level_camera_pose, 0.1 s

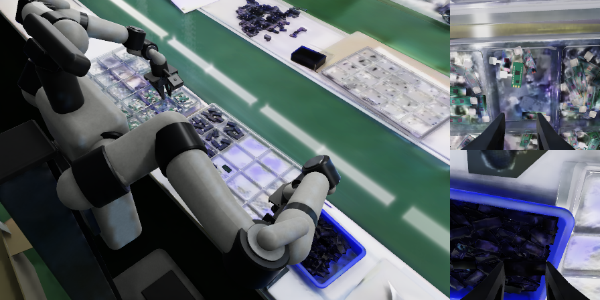R 163 881 556, 1 100 1, -73 0 69, 31. L -210 893 1085, 9 99 -10, -77 1 -64, 25. Camera 981, 0 74 68, 100 0 0
R541720389501600501427500569031 L448723521509599490423501436025

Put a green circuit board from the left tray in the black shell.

R540721389501600501427500568023 L447724522509599490423501436027
